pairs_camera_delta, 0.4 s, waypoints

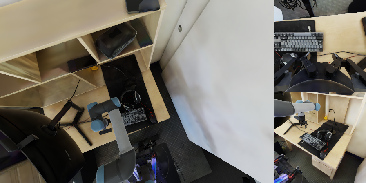R -260 270 994, 1 17 99, -96 28 -4, 83. Camera 1178, 0 -16 -99

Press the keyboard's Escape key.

position x=+0 y=-1 z=-6 rotation rx=+1.0 ry=-0.4 rz=-0.3 grip=+2
